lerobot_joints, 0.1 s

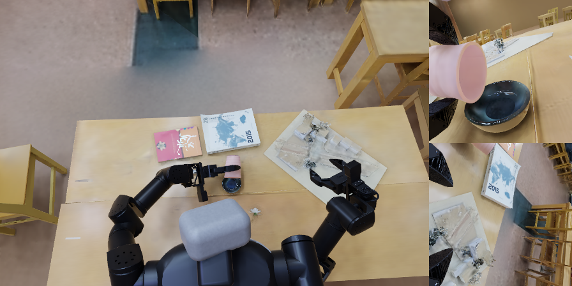R joints 3 -9 -47 -129 32 48 92, 381 -455 243, 76 29 -59, 36 -93 1, 92. L joints -42 22 -64 -65 -79 -35 12, 443 -126 74, 16 -91 -38, 22 41 -89, 75. Camera 27 -9 1383, 39 -2 -92, -8 -100 -1
{"right_j1.pos": 3.2, "right_j2.pos": -8.5, "right_j3.pos": -46.9, "right_j4.pos": -128.6, "right_j5.pos": 31.6, "right_j6.pos": 48.3, "right_j7.pos": 91.9, "right_grip.pos": 100, "left_j1.pos": -41.6, "left_j2.pos": 21.9, "left_j3.pos": -64.2, "left_j4.pos": -65.0, "left_j5.pos": -79.4, "left_j6.pos": -35.1, "left_j7.pos": 12.2, "left_grip.pos": 81}

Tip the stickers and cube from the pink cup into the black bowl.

{"right_j1.pos": 3.2, "right_j2.pos": -8.5, "right_j3.pos": -46.9, "right_j4.pos": -128.6, "right_j5.pos": 31.6, "right_j6.pos": 48.3, "right_j7.pos": 91.9, "right_grip.pos": 100, "left_j1.pos": -41.5, "left_j2.pos": 22.4, "left_j3.pos": -64.4, "left_j4.pos": -66.1, "left_j5.pos": -80.1, "left_j6.pos": -34.4, "left_j7.pos": 12.1, "left_grip.pos": 68}
